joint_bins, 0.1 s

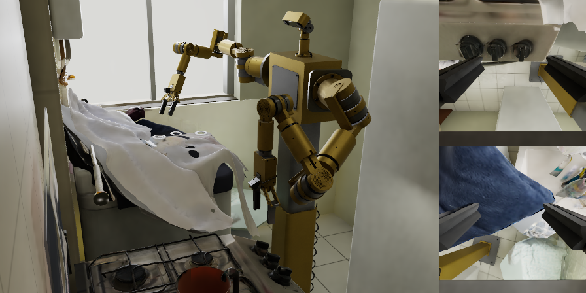R joints -8 -12 23 -113 97 73 16, 439 -525 206, 44 25 -86, 22 -96 -16, 91. L joints 33 49 -63 -113 -77 136 -70, 349 489 122, -1 1 -100, 2 -100 -1, 91. Camera 936 1678 854, -32 -88 -34, -94 34 0

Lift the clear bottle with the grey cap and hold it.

137 116 109 129 135 110 128 255 128 128 128 128 128 128 128 255
